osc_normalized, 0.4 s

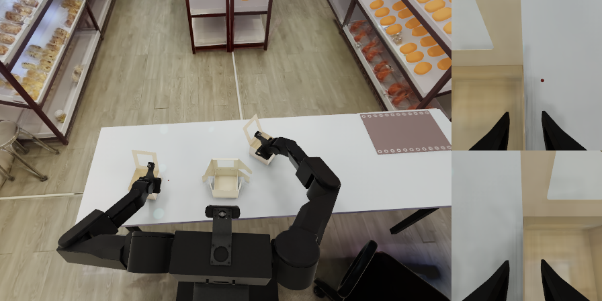R 612 -151 80, 34 49 -80, 82 -57 1, 34. L 417 354 72, 59 -7 -81, -11 -99 1, 34. Camera -176 -31 1240, 56 4 -83, 4 -100 -2

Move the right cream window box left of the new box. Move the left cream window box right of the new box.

[0.002, 0.001, -0.027, 0.000, 0.005, 0.006, 0.68, 0.004, 0.012, -0.028, 0.004, 0.001, 0.003, 0.68]
